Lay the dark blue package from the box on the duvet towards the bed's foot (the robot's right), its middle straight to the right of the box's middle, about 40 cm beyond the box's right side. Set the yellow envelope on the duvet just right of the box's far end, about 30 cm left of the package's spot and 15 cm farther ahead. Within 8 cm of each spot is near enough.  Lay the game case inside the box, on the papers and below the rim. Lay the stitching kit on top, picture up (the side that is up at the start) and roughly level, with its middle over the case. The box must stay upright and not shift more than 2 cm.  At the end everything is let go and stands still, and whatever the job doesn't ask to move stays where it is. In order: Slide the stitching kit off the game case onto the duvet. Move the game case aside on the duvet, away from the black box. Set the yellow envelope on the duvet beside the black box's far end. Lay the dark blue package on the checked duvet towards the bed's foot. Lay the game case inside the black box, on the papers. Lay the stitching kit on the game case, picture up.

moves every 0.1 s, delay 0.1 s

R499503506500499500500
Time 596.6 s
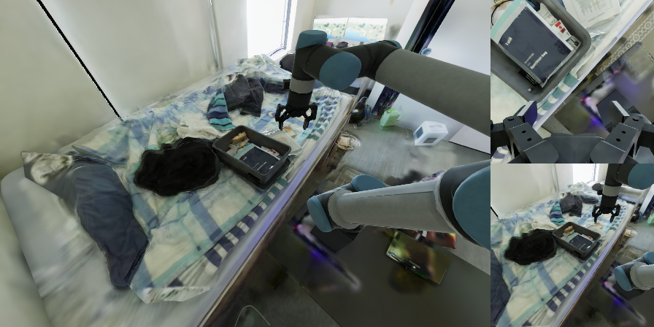C550 R542610385499600497600501503085

R497512524500496500500
R495526548500492499500
R494542570500488498500
R496557583500485498500
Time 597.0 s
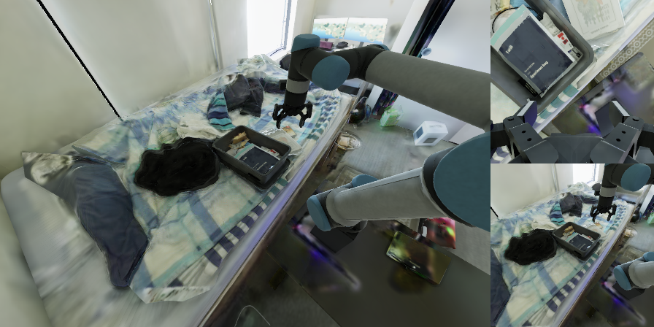C550 R540615396500600498600500509085

R500571589500483498500
R506582587500483498500
R511589579500483497500
R515589566500484497500
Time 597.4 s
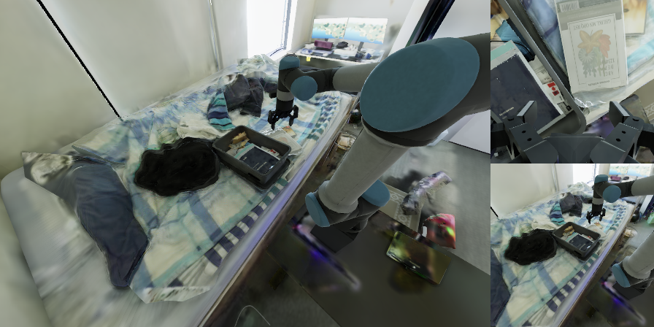C550 R541642428503600499595498530085

R516581552499486498500
R515565536499489499500
R510543521499493499500
R505520508500497499500
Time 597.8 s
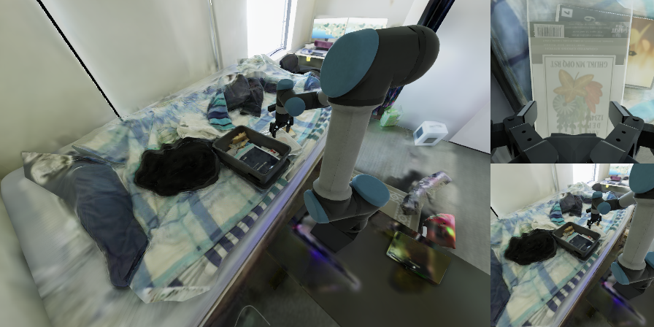C550 R546669447505600499589496546085

R502506501
R502502498
R501502498
R501502498
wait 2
R501506501499501500485
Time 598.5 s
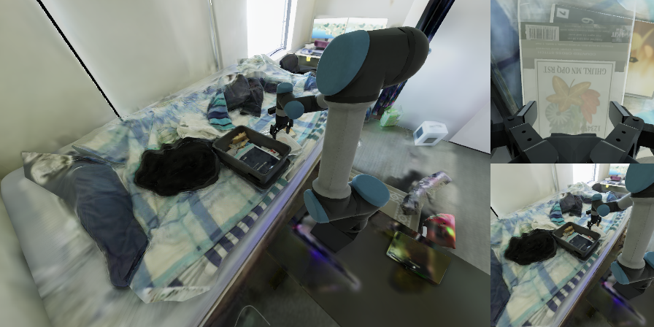C550 R546672448506600499588495547085

R501512502498502499485
R500516504498503499487
R500516504499503499500
R500513503
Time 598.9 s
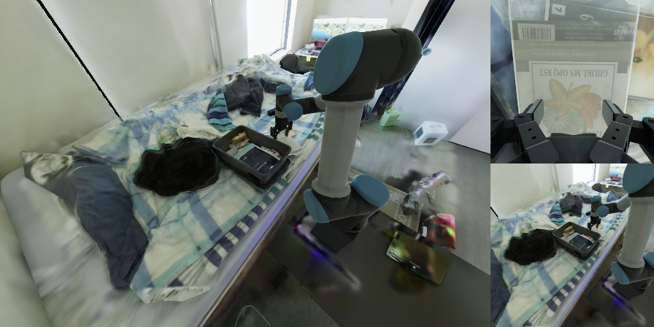C550 R547676448507600497589495545070

R500511502
R500507501
R500505500
R500503499
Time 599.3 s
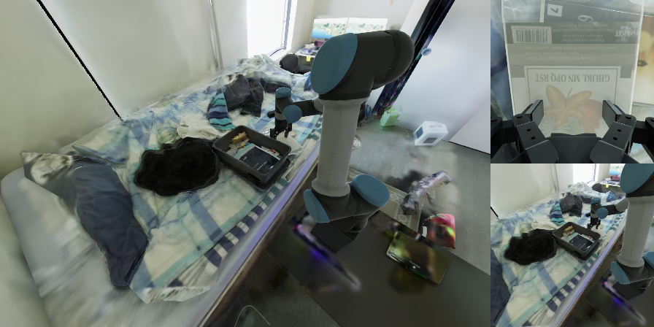C550 R547679449507600498590495544070

R500503499
R504502494
R508502490
R507502491
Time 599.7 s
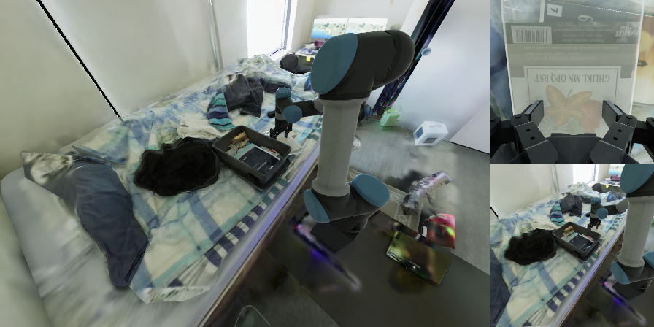C550 R547679449507600498590495544070

R507501491
R508501489
R508501490
R508501490
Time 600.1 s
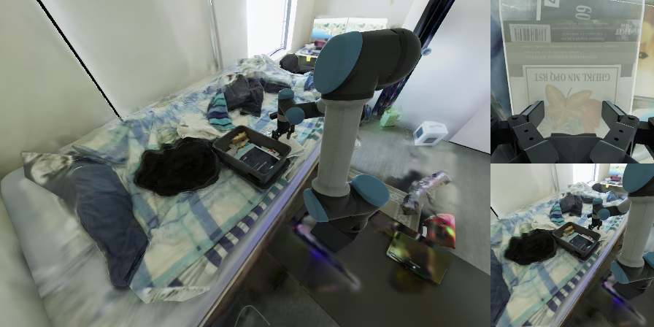C550 R550679445507600497590495544070

R509500489
R507500491
R507499491
R508500490
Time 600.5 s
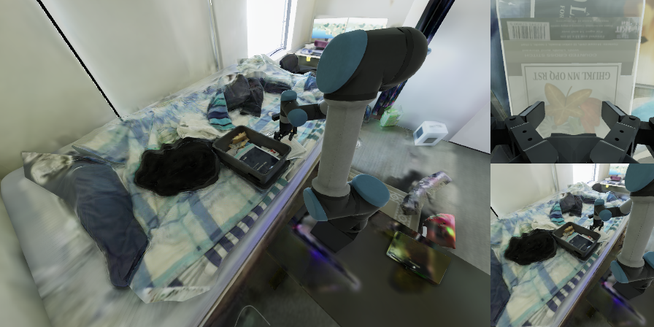C550 R552679442507600497590495544070

R507500491
R507500492
R509500490
R508499491
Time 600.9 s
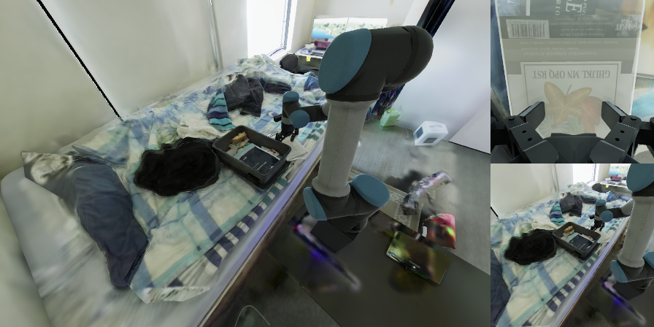C550 R555679439507600497590495544070

R508499491
R508499490
R507500491
R507500491
